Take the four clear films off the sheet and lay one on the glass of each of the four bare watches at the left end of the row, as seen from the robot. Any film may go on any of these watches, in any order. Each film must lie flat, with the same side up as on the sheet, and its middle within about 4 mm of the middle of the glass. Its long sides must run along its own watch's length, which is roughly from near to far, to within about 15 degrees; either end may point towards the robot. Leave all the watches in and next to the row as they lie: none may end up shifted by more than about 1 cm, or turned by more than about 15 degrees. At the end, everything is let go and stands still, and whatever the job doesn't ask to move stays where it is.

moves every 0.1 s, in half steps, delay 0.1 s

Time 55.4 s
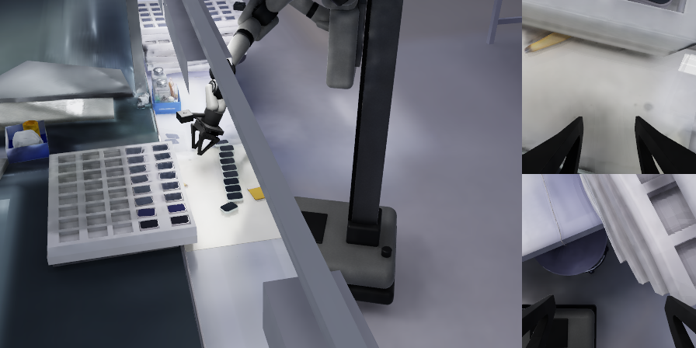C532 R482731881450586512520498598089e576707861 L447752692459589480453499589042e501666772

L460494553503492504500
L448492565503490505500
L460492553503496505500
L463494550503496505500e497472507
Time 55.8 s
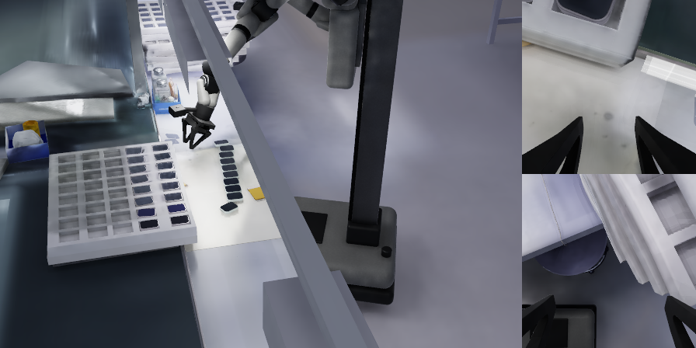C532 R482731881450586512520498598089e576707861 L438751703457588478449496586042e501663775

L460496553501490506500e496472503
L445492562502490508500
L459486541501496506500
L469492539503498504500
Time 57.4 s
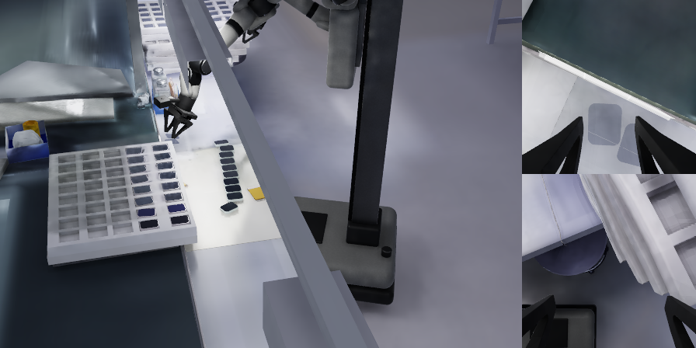C532 R482731881450586512520498598089e576707861 L423755722454585474438491578042e499659773

hold
L495492497
L498492498
L498492498
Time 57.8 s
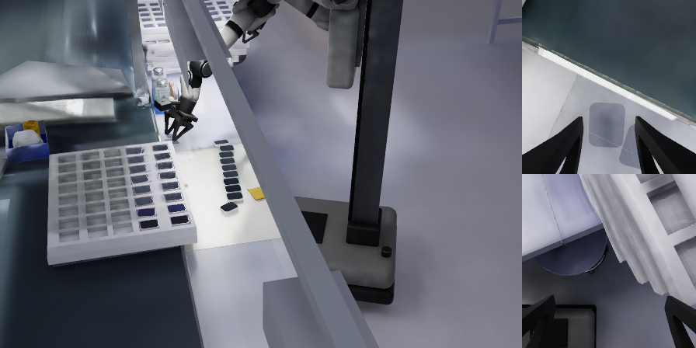C532 R482731881450586512520498598089e576707861 L423756722455585474438490578042e499659772

L498494500
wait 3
L500502498
L499508494500502502500
L498512492501504504500
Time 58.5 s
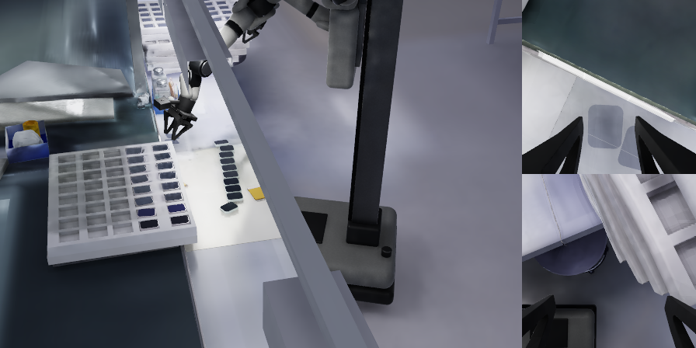C532 R482731881450586512520498598089e576707861 L423756722454585474438491578042e499659772

L498514492499506504500
L502518498500506502500
L502518502500506502500
L500512500
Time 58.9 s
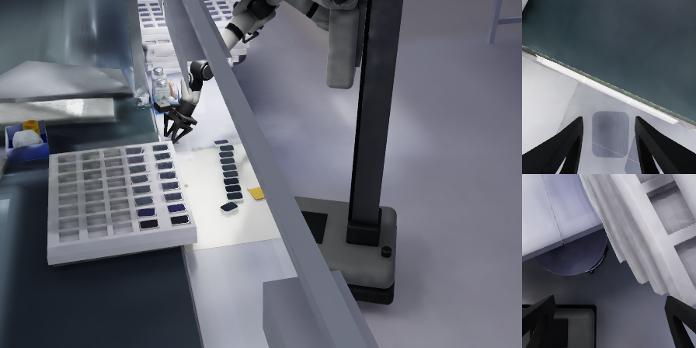C532 R482731881450586512520498598089e576707861 L422758720452584475441490580042e499660771

L500508500
L498504502
L498504500
hold
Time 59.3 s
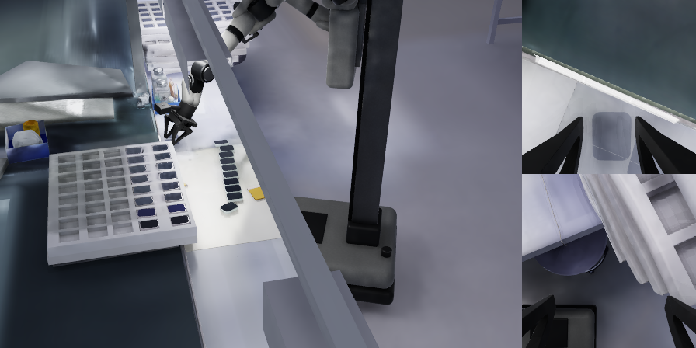C532 R482731881450586512520498598089e576707861 L422759721451584475442490581042e499661770

hold
hold
hold
L502502500500500500486
L502500500500500500486
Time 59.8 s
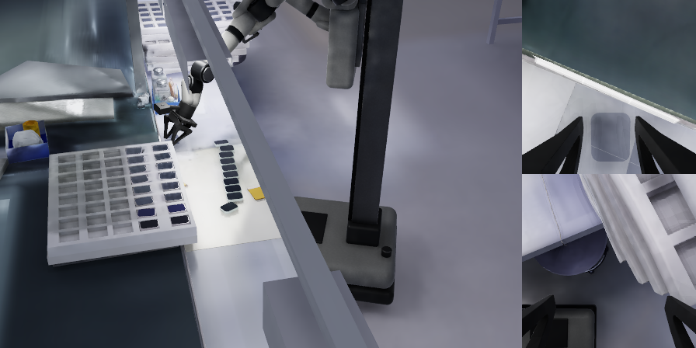C532 R482731881450586512520498598089e576707861 L422759721451584475442490581039e499662770

L504502499502498500492
L504502499
hold
hold
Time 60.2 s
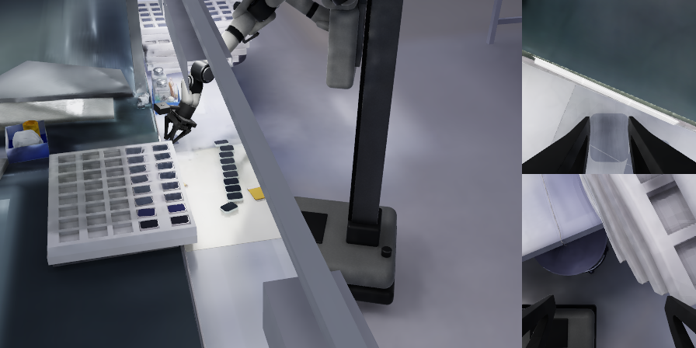C532 R482731881450586512520498598089e576707861 L422759720451583475442490581031e499662770

L502492502
L504482501
L507470505
L505460513
L492466520
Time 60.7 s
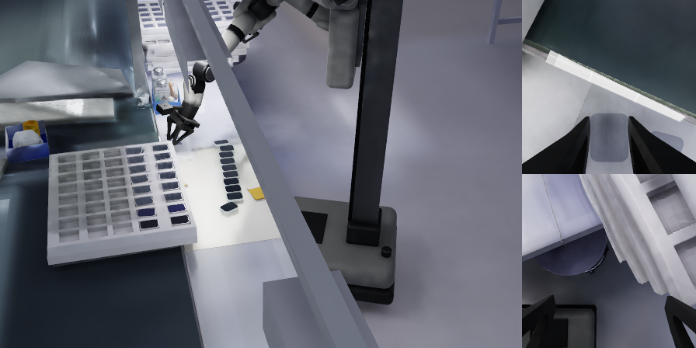C532 R482731881450586512520498598089e576707861 L425757718452584474440491580031e499661771

L489482518
L496492513
L496494511
L496496513
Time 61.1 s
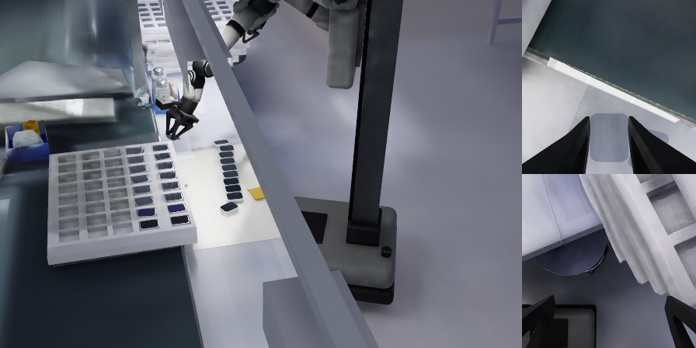C532 R482731881450586512520498598089e576707861 L424754719451583474441490580031e499658773

L498496509
L499496506
L499496504
L498496502
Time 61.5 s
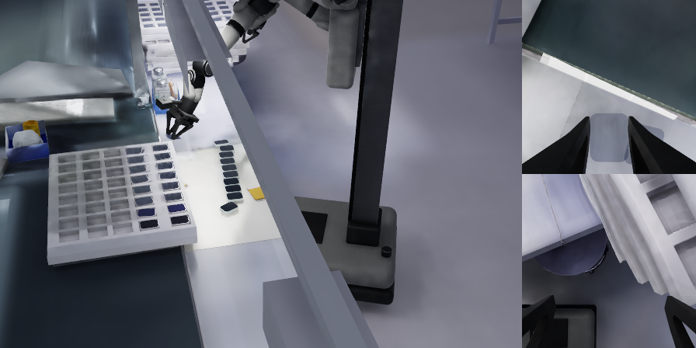C532 R482731881450586512520498598089e576707861 L424755720451583475441489580031e499658774

L500496498
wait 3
L515496483500504498500
L533496469499506496500
L541496451499506494500
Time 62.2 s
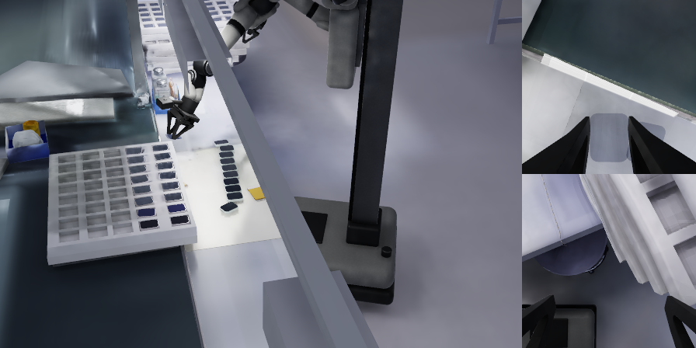C532 R482731881450586512520498598089e576707861 L426754719451584476443490582031e499658774

L540496447501508494500
L539494441499508496500
L542496433499508494500
L541496429499508494500
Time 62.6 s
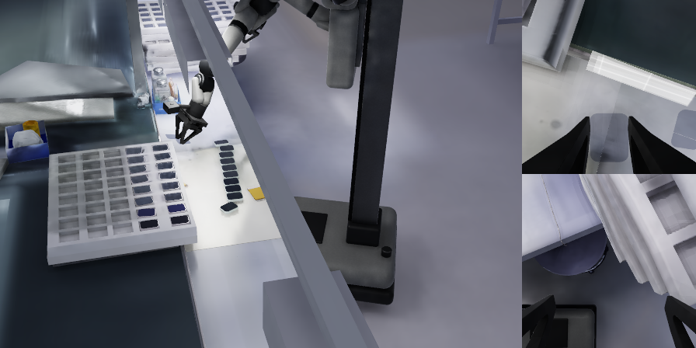C532 R482731881450586512521498598089e576707861 L433753709452586480449491585031e499658774

L541498429499506494500
L542498426496506493500
L540498427498508492500
L536496427499508494500
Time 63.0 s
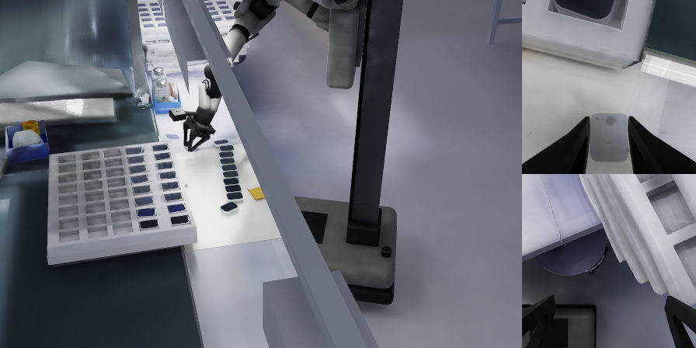C532 R482731881450586512521498598089e576707861 L441753697455588483454493589031e498661769

L538496425497508495500
L540496425497508495500
L538496425497508495500
L538494423497508495500
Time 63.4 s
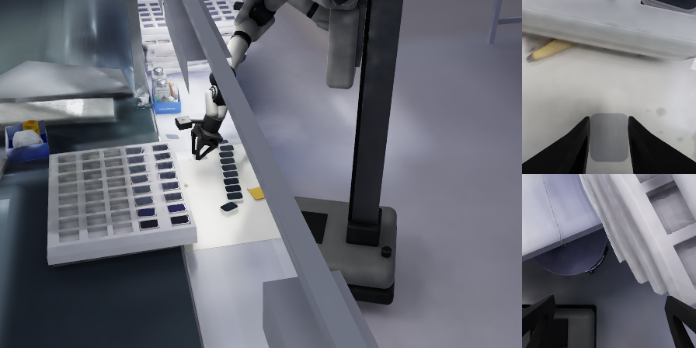C532 R482731881450586512521498598089e576707861 L450754683458590487460495591031e498665762

L538494425497508495500
L538496425496508493500e506534460
L539498429498510492500e508536458
L543502430499510494500
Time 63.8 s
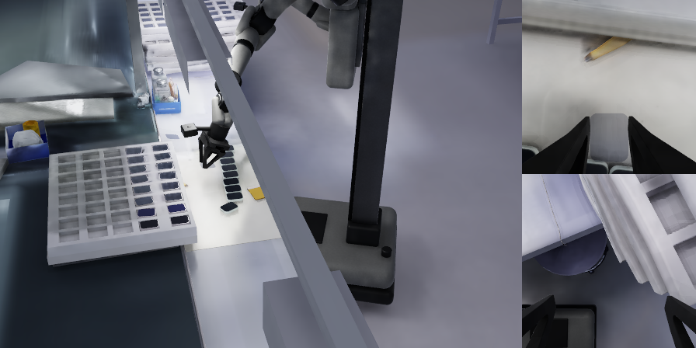C532 R482731881450586512521498598089e576707861 L456752669461591489466497594031e498670753

L549504429498508492500
L547502429496508493500
L541498431497510495500
L544498432498510492500
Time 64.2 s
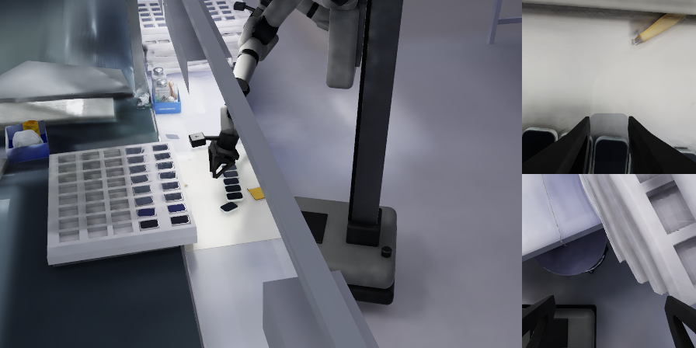C532 R482731881450586512521498598089e576707861 L464753658464593490470498595031e500674746

L530498455497506495500
L525500462497506496500
L524506467499506496500
L531508463499506496500
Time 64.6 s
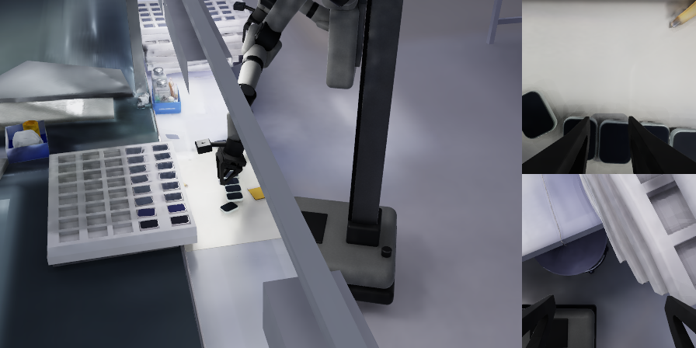C532 R482731881450586512520498598089e576707861 L471754649467594492475499597031e502677738

L524500467
L514504479498504498500
L507510486
L508514488500504498500
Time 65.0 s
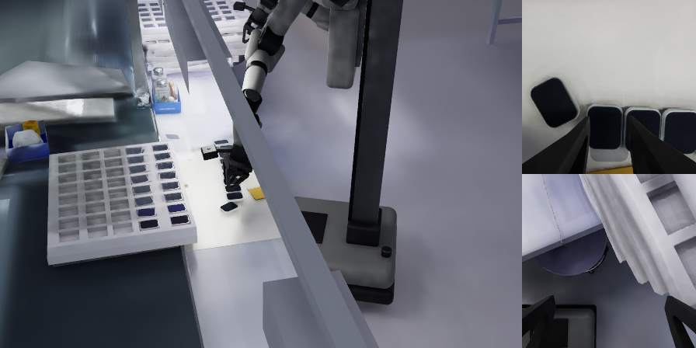C532 R482731881450586512520498598089e576707861 L475755645469595492477500597031e504679734

L508508488e512514489
L502504489e509514494
L501508496
L505510495
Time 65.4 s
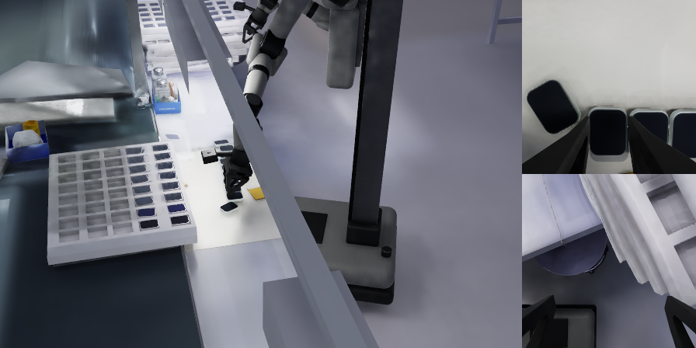C532 R482731881450586512520498598089e576707861 L475758644469595493479501598031e505681733

L503508493
L499506496
L499502494
L498500492
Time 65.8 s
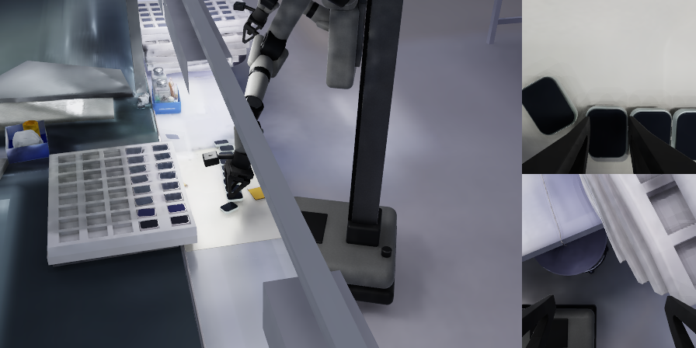C532 R482731881450586512520498598089e576707861 L475760645469595494479500598031e506682732

L500500492
L503498493
L501498494
L499498494
L501498494
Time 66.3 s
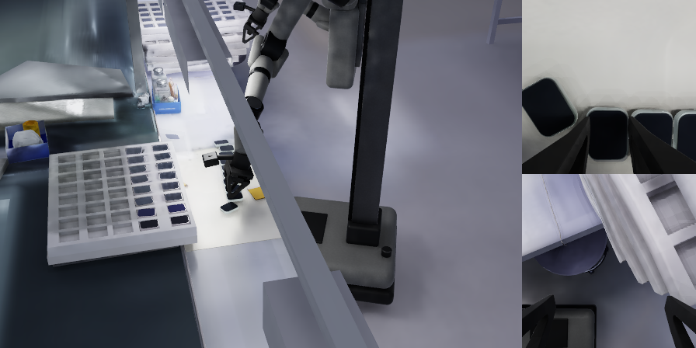C532 R482731881450586512520498598089e576707861 L475760644469595493479500598031e506682732

L501498496
hold
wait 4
L500498500500502500505
L500498500500502500505
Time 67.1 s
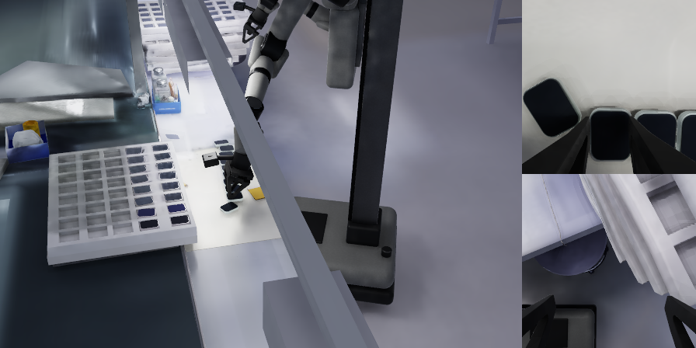C532 R482731881450586512520498598089e576707861 L476760644469595493479501598032e506682732

hold
hold
hold
hold
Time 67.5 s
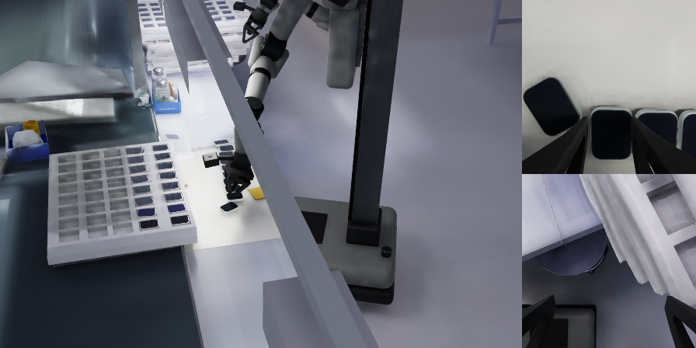C532 R482731881450586512520498598089e576707861 L476760643469595493479501598035e506682732

L500490500
L500480500
L491472516500498502514
L480470535500498502514
L461480563503498505508
L456490574503498505500
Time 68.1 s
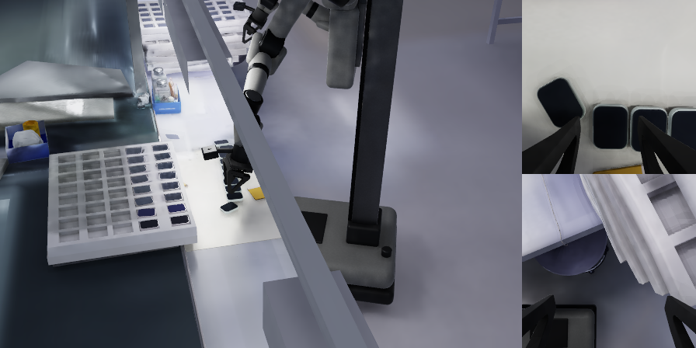C532 R482731881450586512520498598089e576707861 L474754645468594490478503597047e504681736

L459494573503496504500
L461494571501496504500
L463494571501496504500
L463496572501498504500
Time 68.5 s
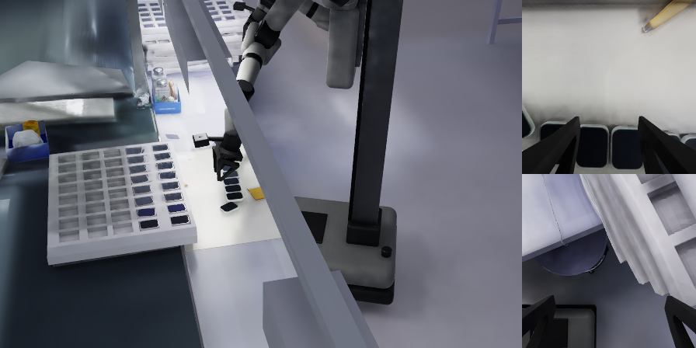C532 R482731881450586512520498598089e576707861 L465752660464593490475501597048e501677749

L463498572501498504500e497488558
L463498571501496504500e501488555
L461496571501496506500
L463500572503496505500
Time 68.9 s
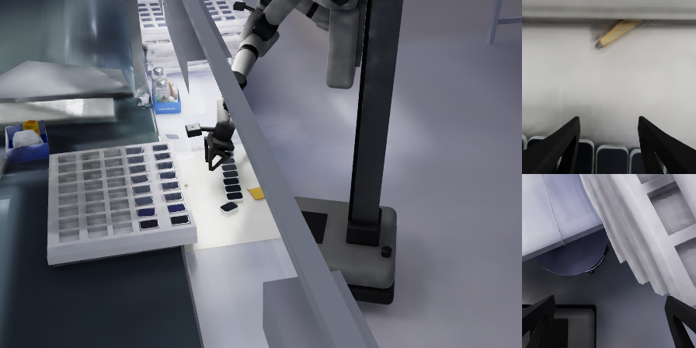C532 R482731881450586512520498598089e576707861 L459752671462592489473501596048e500674758

L461496573501496506500
L461496571
L463498572501496504500
L463498572501496506500
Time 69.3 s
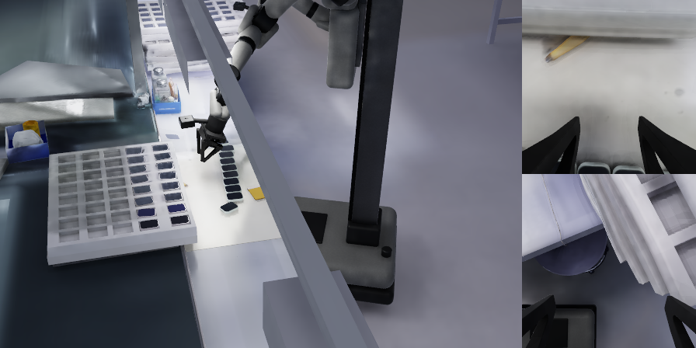C532 R482731881450586512520498598089e576707861 L451752684460591487471500596048e500671767

L463496572501498506500
L465498572503496505500
L465498570501496506500
L465498570501496504500
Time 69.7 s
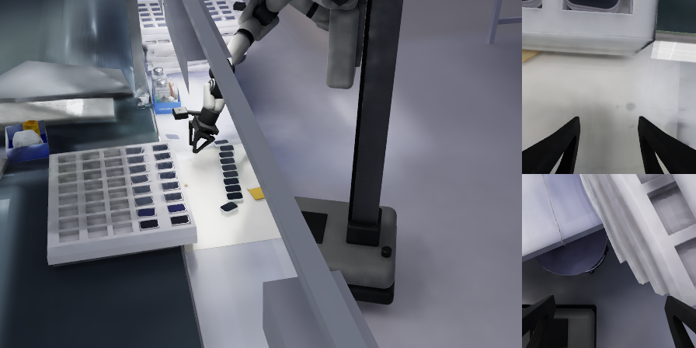C532 R482731881450586512520498598089e576707861 L444751696456589486468499595048e501667774

L464498574501498504500
L460498577501498506500
L459496573501498506500
L459496573503498504500e501468516
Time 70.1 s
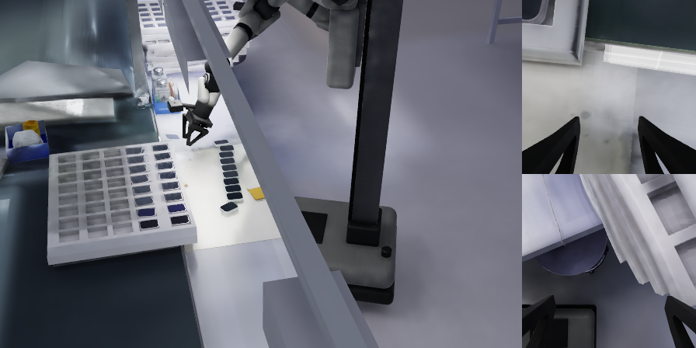C532 R482731881450586512520498598089e576707861 L438752708454587484465499594048e502663779

L459494571501498504500e500466510
L460494567501498506500
L475492540
L481498536501498504500
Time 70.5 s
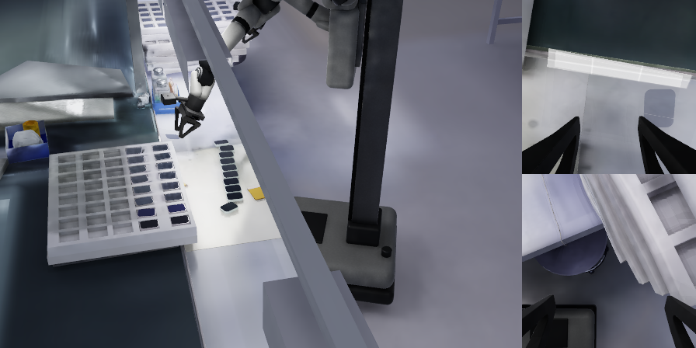C532 R482731881450586512520498598089e576707861 L430752721452586484463497593048e502659781

L479500537
L476500544e497480496
L479498539500500502500e495476493
L487494517
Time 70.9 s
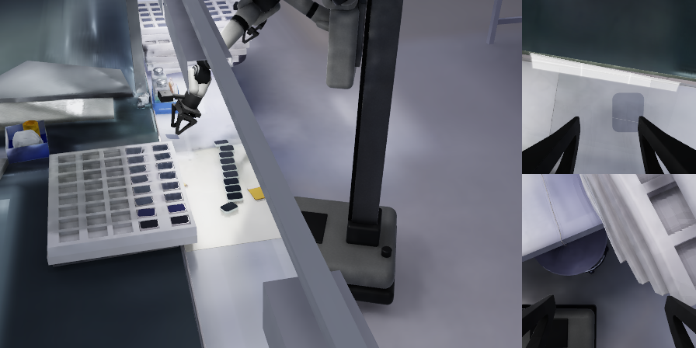C532 R482731881450586512520498598089e576707861 L427753729451586484462495592048e502658781

L489494498
L492500500496498503500
L491504508
L493508514e496492489
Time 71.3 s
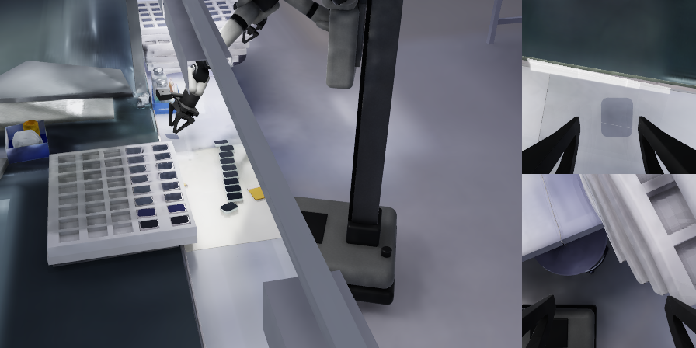C532 R482731881450586512520498598089e576707861 L424753730450585482461496592048e502657780

L494508511e495490487
L500506502
L493500495
L497500495
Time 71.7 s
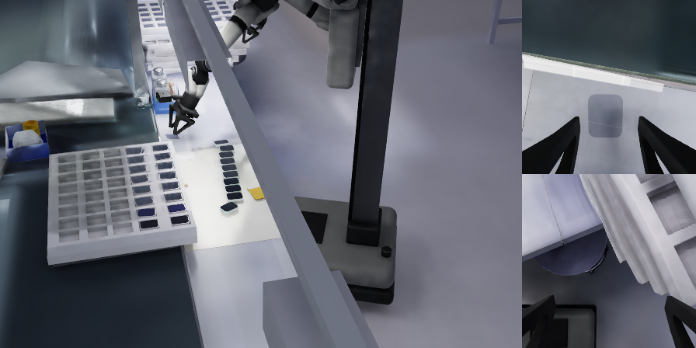C532 R482731881450586512520498598089e576707861 L424756732450585483461495592048e501657779

hold
hold
hold
L502504498498500502500
L504512497
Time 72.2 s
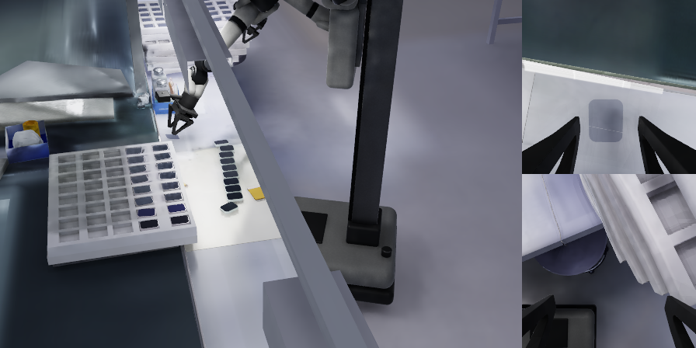C532 R482731881450586512520498598089e576707861 L423756732449584482461496592048e501657778

L508518498500500502500
L504518499501500504500
L500516500
L502518502503500504500
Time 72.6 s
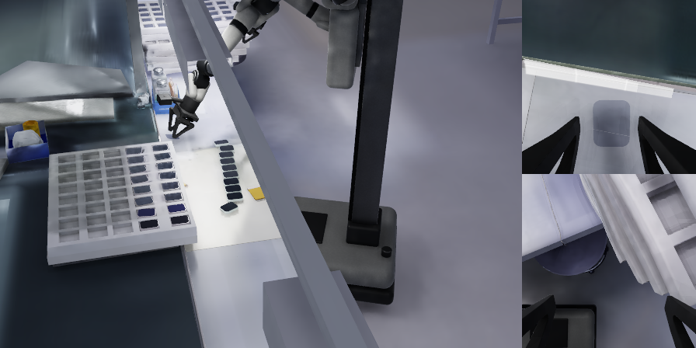C532 R482731881450586512520498598089e576707861 L424759731447583482461496592048e501659778

L502510502
L502504500
L498502502
L498504502
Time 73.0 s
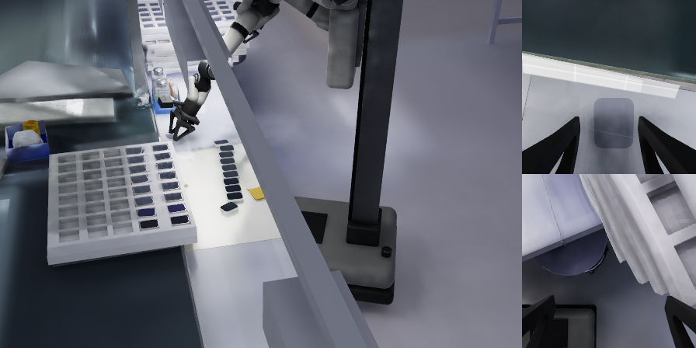C532 R482731881450586512520498598089e576707861 L424761731447583482461495592048e501660777

L501504504
L503504505
L503504505
L505504503
L503504505500500500480
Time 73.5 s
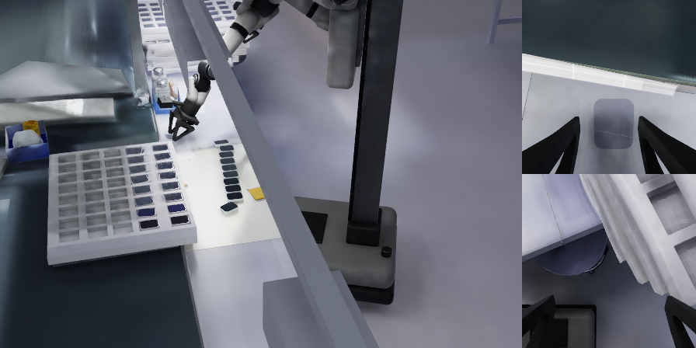C532 R482731881450586512520498598089e576707861 L424761731446582482461495592048e501660777

L503502504500502498480
L503504505502502498490
L501500506
L501500506
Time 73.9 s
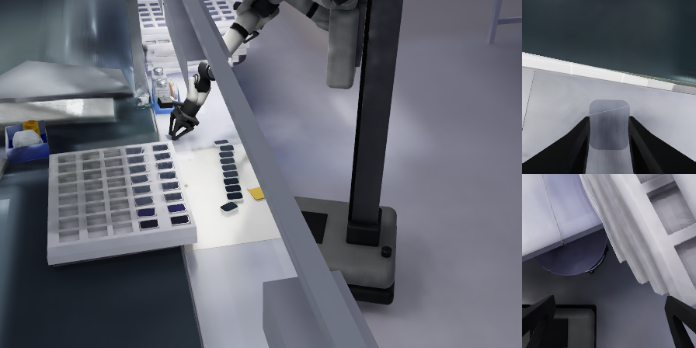C532 R482731881450586512520498598089e576707861 L424761730446582481461496592031e501660777

L501500506
L501492504
L503484504
L505470505
L509462506
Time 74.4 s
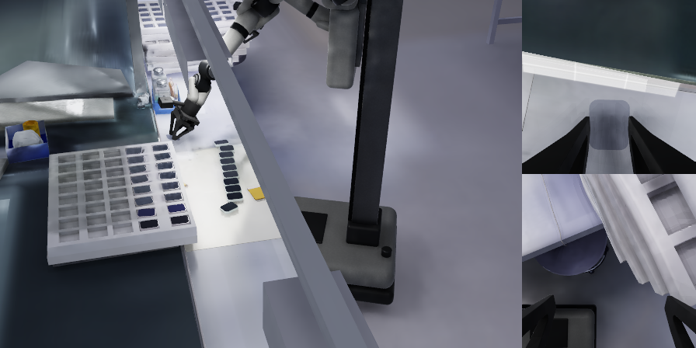C532 R482731881450586512520498598089e576707861 L425760730447583482461495592031e502659778

L499466506
L495480505
L499492504
L501494504
